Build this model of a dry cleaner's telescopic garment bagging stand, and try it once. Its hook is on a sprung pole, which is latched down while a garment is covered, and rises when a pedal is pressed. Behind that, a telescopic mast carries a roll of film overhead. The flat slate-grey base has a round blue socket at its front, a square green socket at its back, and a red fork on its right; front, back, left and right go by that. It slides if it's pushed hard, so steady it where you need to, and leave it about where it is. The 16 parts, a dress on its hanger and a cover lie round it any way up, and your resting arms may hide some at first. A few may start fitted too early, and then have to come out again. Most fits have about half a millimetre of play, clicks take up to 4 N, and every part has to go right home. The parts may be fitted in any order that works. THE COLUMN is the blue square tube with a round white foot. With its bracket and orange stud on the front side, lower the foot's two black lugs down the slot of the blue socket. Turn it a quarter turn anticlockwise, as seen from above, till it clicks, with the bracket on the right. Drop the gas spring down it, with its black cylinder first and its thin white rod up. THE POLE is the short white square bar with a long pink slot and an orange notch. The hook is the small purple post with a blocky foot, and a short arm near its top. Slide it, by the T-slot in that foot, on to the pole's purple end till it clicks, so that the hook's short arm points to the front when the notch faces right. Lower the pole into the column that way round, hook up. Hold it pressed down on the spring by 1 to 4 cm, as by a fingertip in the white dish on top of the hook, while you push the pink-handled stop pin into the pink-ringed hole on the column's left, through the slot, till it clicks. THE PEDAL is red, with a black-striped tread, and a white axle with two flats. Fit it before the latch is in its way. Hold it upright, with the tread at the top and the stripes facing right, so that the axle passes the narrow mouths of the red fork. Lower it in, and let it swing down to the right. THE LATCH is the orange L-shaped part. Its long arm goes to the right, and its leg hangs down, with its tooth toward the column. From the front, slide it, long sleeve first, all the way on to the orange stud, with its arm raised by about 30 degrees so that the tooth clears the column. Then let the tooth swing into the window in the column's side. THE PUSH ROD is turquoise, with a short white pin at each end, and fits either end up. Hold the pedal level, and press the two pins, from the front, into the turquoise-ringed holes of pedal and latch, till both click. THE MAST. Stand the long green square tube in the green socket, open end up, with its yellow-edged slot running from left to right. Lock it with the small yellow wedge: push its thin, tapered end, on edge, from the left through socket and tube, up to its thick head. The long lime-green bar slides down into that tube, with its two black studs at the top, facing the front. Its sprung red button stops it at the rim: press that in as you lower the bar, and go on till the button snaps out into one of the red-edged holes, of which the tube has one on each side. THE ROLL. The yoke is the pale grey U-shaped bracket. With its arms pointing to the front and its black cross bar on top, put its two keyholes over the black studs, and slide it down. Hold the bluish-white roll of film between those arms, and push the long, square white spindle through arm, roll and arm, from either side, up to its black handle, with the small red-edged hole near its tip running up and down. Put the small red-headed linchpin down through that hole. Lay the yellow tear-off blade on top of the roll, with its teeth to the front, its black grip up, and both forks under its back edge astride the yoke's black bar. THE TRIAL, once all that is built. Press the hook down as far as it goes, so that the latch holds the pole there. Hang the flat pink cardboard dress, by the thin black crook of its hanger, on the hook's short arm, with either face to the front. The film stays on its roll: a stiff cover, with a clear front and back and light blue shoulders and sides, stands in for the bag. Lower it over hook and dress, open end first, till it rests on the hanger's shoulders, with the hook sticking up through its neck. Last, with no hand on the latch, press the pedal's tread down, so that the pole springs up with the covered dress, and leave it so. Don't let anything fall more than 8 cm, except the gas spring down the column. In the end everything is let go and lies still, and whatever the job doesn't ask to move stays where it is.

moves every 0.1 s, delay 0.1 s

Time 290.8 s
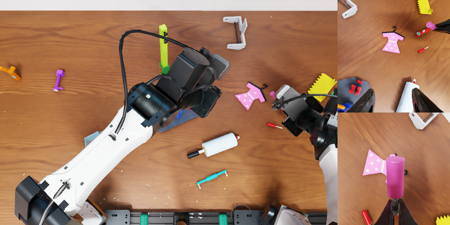C570 R575688327470567568560457568004 L527661322560569540568481430034

R458487501514476497497
R459487501515476497497
R460487500515476497497
R459488499514476497497
R459488499514476497498
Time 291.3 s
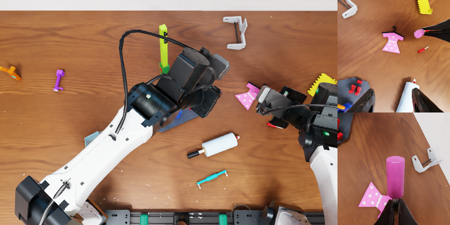C570 R560682330453555569537441572004 L527661322560569540568481430034

R461489499514476497497
R466490499512478498498
R473492499510482498498
R477489500510485498497
R480486501510487498498
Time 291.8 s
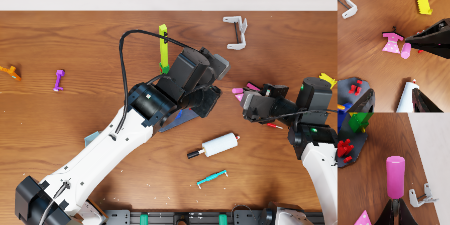C570 R548679331439548563518431570004 L527661322560569540568481430034

R483487502509488499498
R485488502508490499498
R487490501507491500497
R489490500507492500498
R490490500506493500498
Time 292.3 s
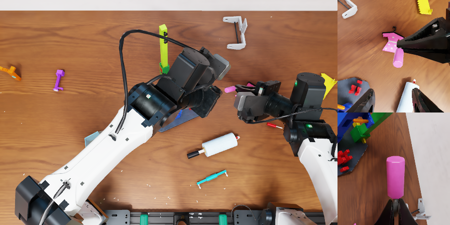C570 R544677332434546560511427567004 L527661322560569540568481430034

R489490500506492500498
R489490501507492500497
R492492500506494500498
R494493499504495500498
R496493499503496500497
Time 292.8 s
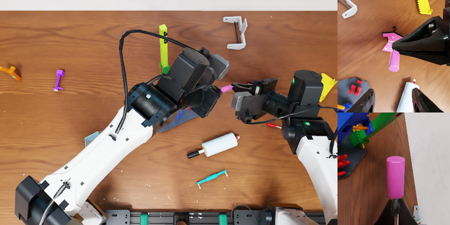C570 R541676332432544558507424565004 L527661322560569540568481430034

R496493499503497500497
R496495498503497501498
R497496497502497501497
R498497498502497501497
R499498498
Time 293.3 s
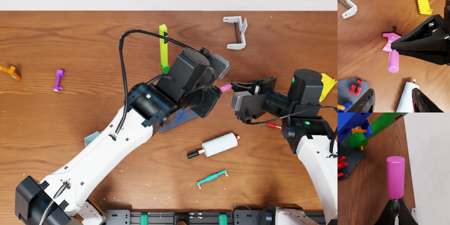C570 R541675332430543558506423564004 L527661322560569540568481430034

R500498499
hold
hold
hold
hold
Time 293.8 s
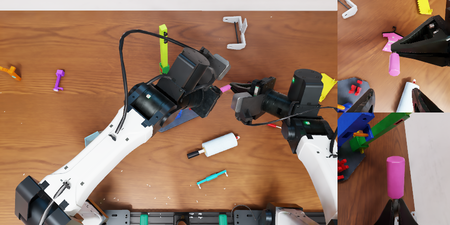C570 R540674332429542557505423563004 L527661322560569540568481430034

L502502501
L504505503
L508509505
L510513506
L510514506
L508513505
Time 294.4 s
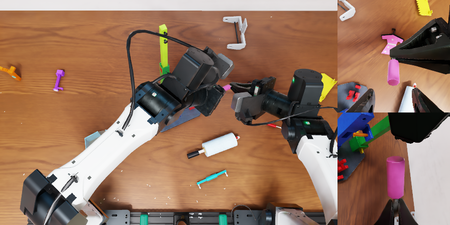C570 R540674332429542557505423563004 L530664324561569540568481429034

L504508503
L503508503
L503508504
L503508504
L503509504
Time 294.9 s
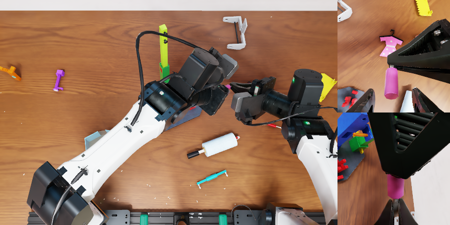C570 R540674332429541557505422563004 L533667325561569539567481428034

L503508504
L502507504
L501506504
L500505504
L499504503
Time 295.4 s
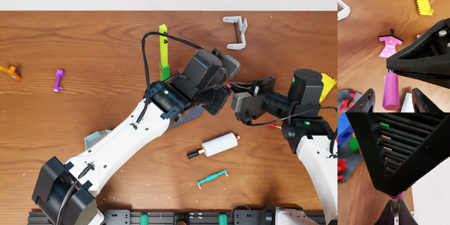C570 R540674332429541557505422563004 L535669326561569539567481428034

L499502503
L498501502
L498501502
L498502502
L498501502
hold
L499501501500500501466
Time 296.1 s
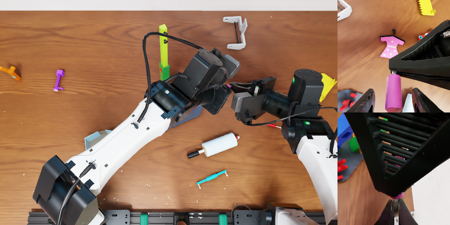C570 R540674332429541557505422563004 L535670327560569540568481429034

L500501500500500501466
L500501500499501500488
L500501500499501500488
L500501500499500501488
hold
hold
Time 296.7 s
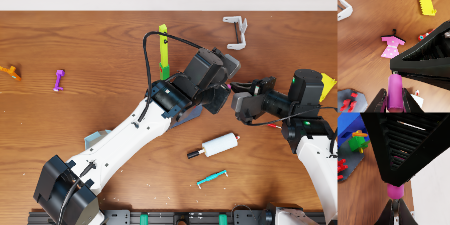C570 R540674332429541557505422563004 L535670327560570540568481429013

hold
hold
R500501500500500499514
R500501500500500499512
R500501500500500499508
hold
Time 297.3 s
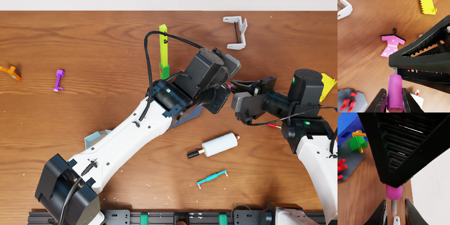C570 R540674332429541557505422563015 L535670327560570539568481429013

L499498499
L499498499
L499498499
L500498499
L500498499
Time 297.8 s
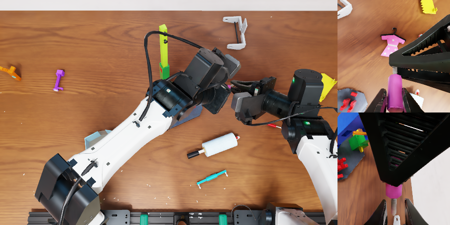C570 R540674332430542557505422563015 L535670327560570539568481429013

L499498499
L499498499
L499498499
L500498499
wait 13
R504498497
R508496494
R515490487
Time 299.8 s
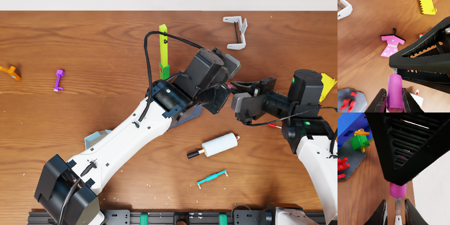C570 R540675331430543557505423564015 L535670327560570539568481429013

R522485483
R521482484503499500500
R516480488505497500500
R509484494505497500500 L493498497
R504489498505497501500 L486496494501500499490
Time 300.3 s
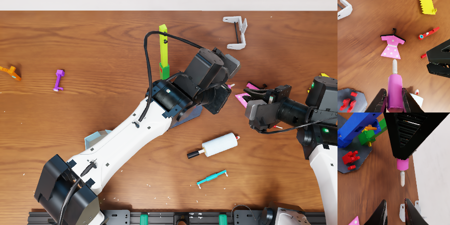C570 R548671325431545557506425566015 L535670327560570539568481429013

R497491500502500502500 L475494487502501497490
R493490500499503502500 L467497481502502496490
R491490500497504503500 L466499482501502496490
R489490502493508503500 L465501482502503495490
R487490503491511504500 L465503481502505495490
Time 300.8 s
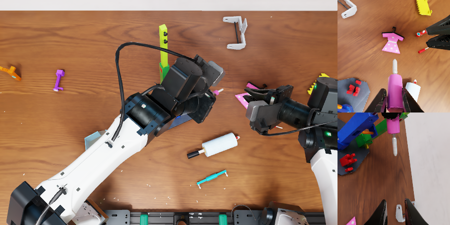C570 R547668324431544558506424565015 L525664320563565542568480429013

R487488504490513505500 L462505480502506495490
R492491504491512504500 L474505485502506496490
R493492505490514504519 L474507486502506495490
R491493505489515504519 L471512486503507494490
R488491505488516505510 L463514484503507493490
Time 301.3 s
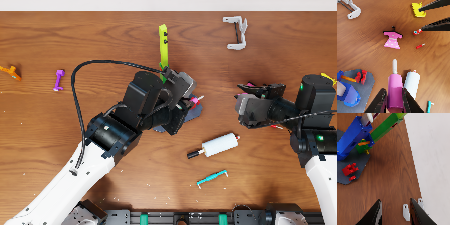C570 R541665324436548560515432571029 L510662313569558544565479427013

R494492506491514504500 L475511487502508494490
R494493506491515504500 L478515491503509492490
R491493505490516505500 L475523495504510490490
R487491505489517505500 L469530494504510490490
R486492506487519506500 L474533497504512489490
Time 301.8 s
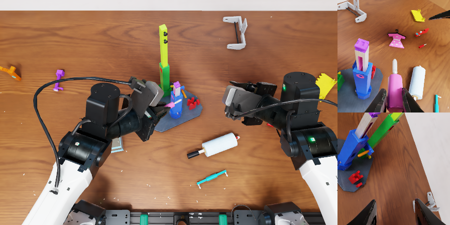C570 R535663323443554562527441576034 L496666312575547547561477424013

R486493508485522506500 L480534501505513488490
R490497508487519505500 L488530500503512490490
R489497509487521505500 L494535500500511492490
R486498508486523506500 L497533505501510492490
R480498508484524507500 L497538509499508492490
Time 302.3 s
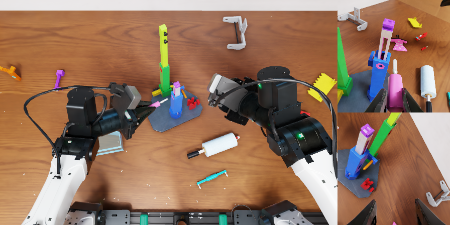C570 R528661323452563561543456579034 L488674316583532545552480417013

R480498509484526507500 L498540509497507493490
R480499509484527507500 L499533504495506494490
R480500509484528507500 L499527500494505495490
R480501509485528507500 L499520496495503497490
R480502509486527507500 L499516494495502498490
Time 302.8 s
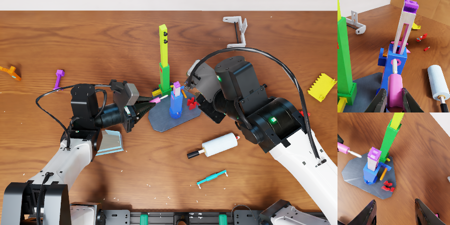C570 R517661323464575555563476573034 L488683322588525541546480414013

R481503508487525507500 L498514494495502498490
R483504507489522507500 L498513494495502498490
R486503507492518506500 L498513494495502498490
R488504506493515504500 L498513495495501498490
R489504505494513503500 L498511495496501499490
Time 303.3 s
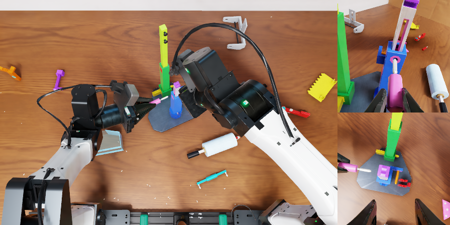C570 R510662323473583549580491559034 L488684321588525540545478413013

R489505505495512503500 L499507497
R490505504495511503500 L499503498
R492504504496509502500 L500502499
R492504504497508501500
R492505504497507501500
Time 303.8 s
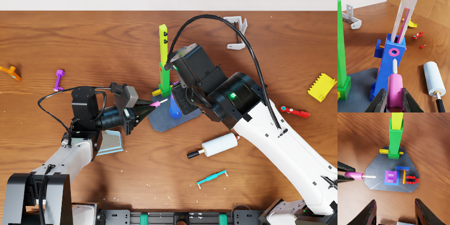C570 R507662323476585546586497550034 L487686321589525538544475414013

R493505504498506501500
R496505504498505500500
R497504504499503500500
R497503504
R497503504
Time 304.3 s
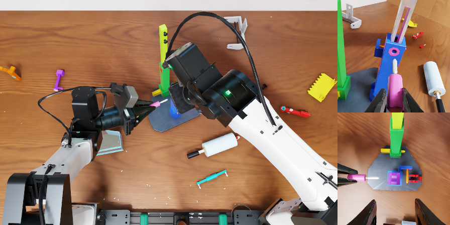C570 R506663323477586545588499547034 L487686320589525538544475414013

R497503504
R498503504
R498502502
R499500502
R499499501
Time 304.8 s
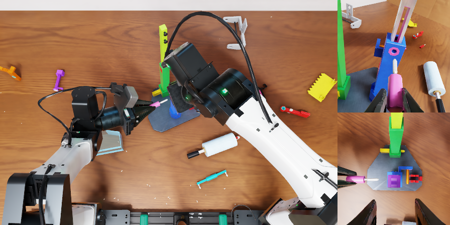C570 R506664324478587544589499546034 L487686320589525538544475414013

hold
hold
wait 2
R500503502
R501506504499501499500
R500511506
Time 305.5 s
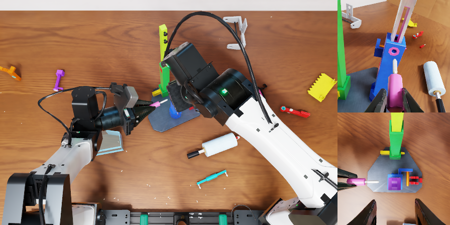C570 R505664325477586545589499545034 L487686320589525538544475414013

R498515509
R498514509
R500514507
R502514505
R503516503
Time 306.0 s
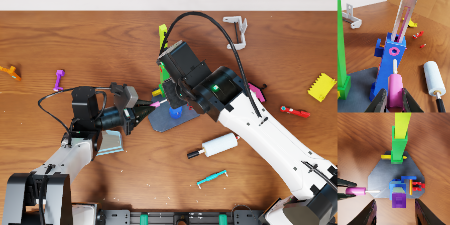C570 R502667328477586546589500545034 L487687321589525538544475414013

R504518502498500497500
R505520501497500497500
R506521501497500497500
R506520500497500497500
R507518500497500497500
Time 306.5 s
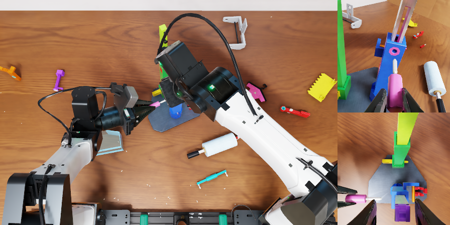C570 R501669329476585547589500545034 L487687321589525538544475414013

R507517500497500497500
R507516499497500497500
R508515499497500497500
R508514499497500496500
R508514499497500497500
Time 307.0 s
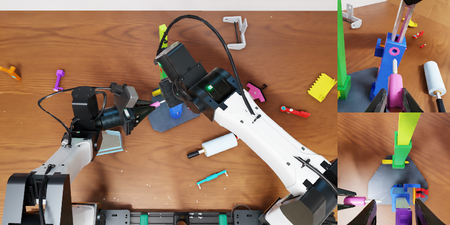C570 R500670330476585547589500545034 L487687321589525538544475414013

R508513499497500497500
R508512498497500497500
R508509499498500497500
R506507499
R504504499
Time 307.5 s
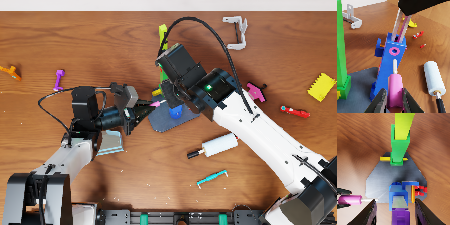C570 R502673330478586546589499545034 L487687321589525538544475414013

R502502499
hold
R501500500499500500466
R501500500499500500466
R500499500500500500488
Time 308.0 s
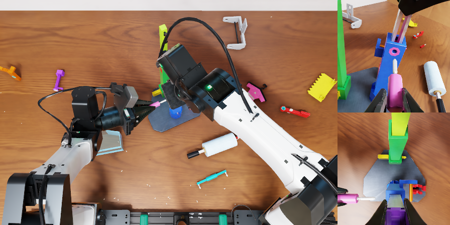C570 R503674330479587545589498545014 L487687321589525538544475414013

R499499500500500500487
R499499500500500500487
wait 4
R500501500
R500503500
R500507500
R500510499
R501510499
R501513498
R501514498
R501514498
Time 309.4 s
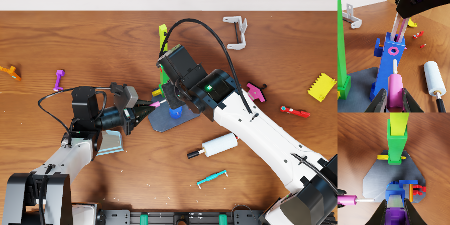C570 R503675330479586545589498545014 L487687321589525538544475414013

R501514498
R501514498
R501513498
R501512499
R501512499
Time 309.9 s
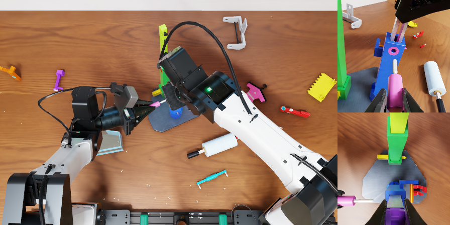C570 R503676330478586546589498545014 L487687321589525538544475414013

R501512499
R501512499
R501511498
R501511498
R501511499
R501512498 L502500500
R500513497 L503500500
R501515497 L504500502499501501490
R501518497 L506500503
R501519497 L508498505
R501520497 L508494508501501501490
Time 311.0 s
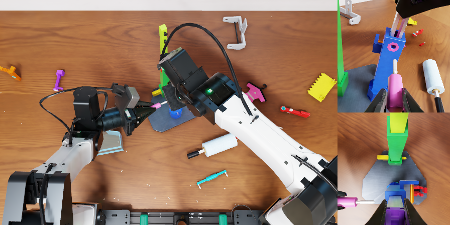C570 R503676330478586546589499545014 L488688320589527537544473415013

R501519497497500498490 L507492509
R501518497497500498490 L505492508
R500517497497500498490 L504494506
R501517497498500498490 L503495505
R501516497 L503495504
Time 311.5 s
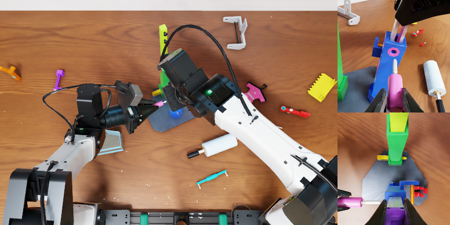C570 R503677330478586547589499545014 L489688321589528537544473414013

R501515497498500498490 L502494504
R501513497 L502494504
R501512497 L502495504
R501511497 L501497502
R501510497
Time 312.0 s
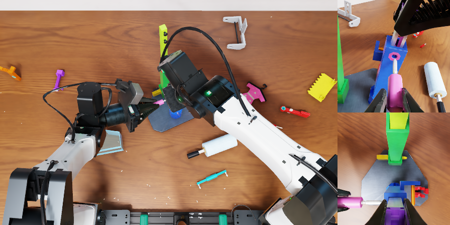C570 R503679330478586547589499545014 L490687322589527537544474414013

R500509497
R501509497
R501508497
R501506498
R501504498
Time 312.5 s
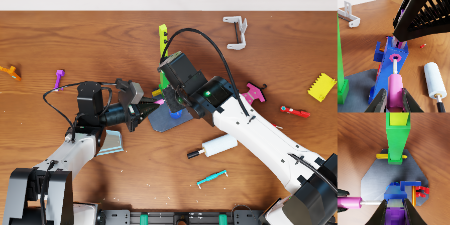C570 R503680330478586546589499545014 L490686322589527537544474414013

R502503499
R502502499
R502501499
R502501499
L500500500
L501500500
L502500501
L503500501
L504500501
L504499502
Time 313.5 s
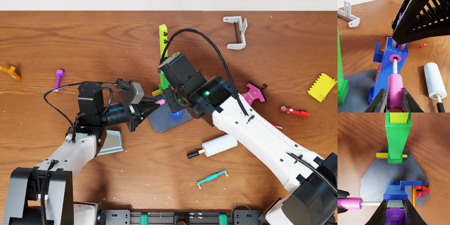C570 R503681330478586546589499545014 L491686322589527537544474414013

L503500502
L502500502
hold
hold
hold
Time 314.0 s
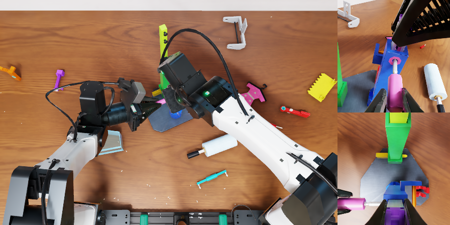C570 R503681330478586546589499545014 L491686323589528537544474414013

hold
hold
L501500501
L503500501
L504500502
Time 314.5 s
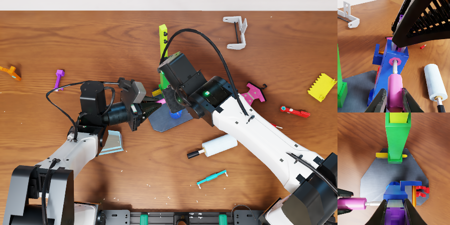C570 R503681330478586546589499545014 L492687323589527537544474414013

L505500503
L507500504
L507500504
L508500504
L508500504
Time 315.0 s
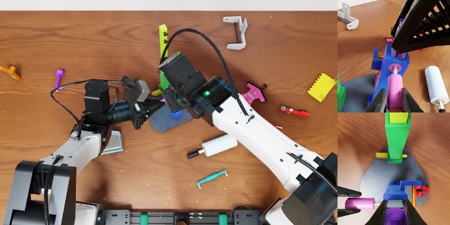C570 R503681330478586546589499545014 L494687324589527537543474414013

L508500505
L506500504
L505500503
L502500502
L502500502
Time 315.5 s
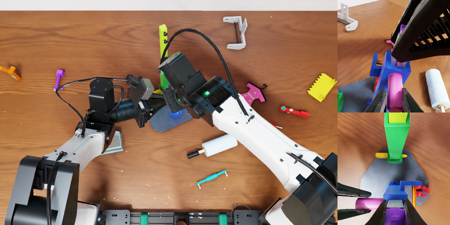C570 R503681330479586546590499544014 L497687325589527536543474414013

L502500502
L502500502
L502500502
L502500502
L502500502
L502500502
R500497500 L502500501
R499495500501500501490 L502500501
R498491501 L502500501
R499488501 L501500501
R499485501 L501500501
R499481501
R499480501
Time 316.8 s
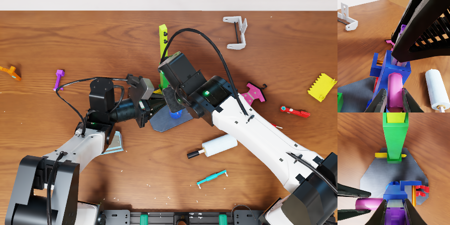C570 R503681330479587546590499543014 L497687325589527536543473414013

R498479502
R498479502503499502490
R498479502503499502490
R498479502503499503490
R498479502503499503490
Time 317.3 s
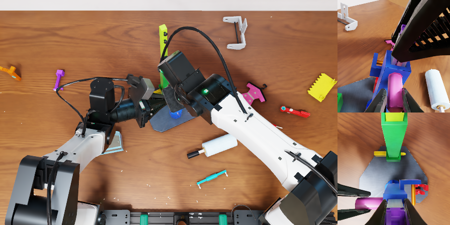C570 R503681330481587544590498543014 L497687325589527536543473414013

R497479502503499503490
R496479502504499503490
R496479502504499503490 L500500502
R496480502504499504490 L499500502
R496482503504499504490
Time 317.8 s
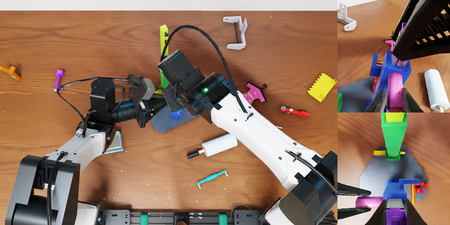C570 R504680329482588544590498543014 L497686325589527536543473414013

R497484503504499503490
R497487502503499503490
R497488502503499503490
R497489501503499503490
R497491501502499503490
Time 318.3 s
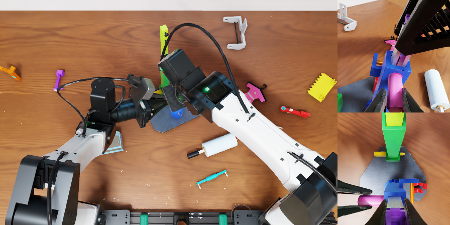C570 R504678329481588544590498543014 L497686325589527536543473414013

R498494501
R497498501
R497498501
R497499501
R498499501
R498499501
R498499501
R498499501
R498499501
R498499501
R498499500
R499500500500500500514 L500500500500500500514
R501500500500500500512 L500500500500500500512
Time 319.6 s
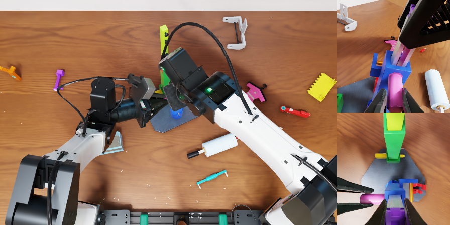C570 R504676330480587546590498544015 L497686326589527536543474414014

R502501499500500499509 L500500499500500500509
R508512495497501495500 L501500497
R509519496496502493500 L501500496
R509521496495502493500 L501500496
R509521497495502493500 L501500496
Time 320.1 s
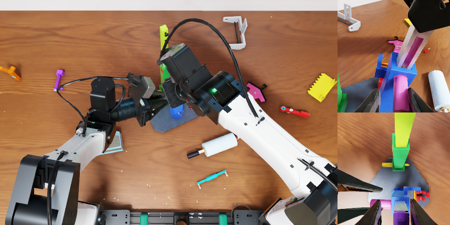C570 R501671330474583549589502545025 L497686327588528538545475414024

R509520497496502493500 L501500496
R507519498496502494500 L501500496
R506518498497501495500 L500501497
R505515499497501496500 L500501497
R504511498498501497500 L500501498
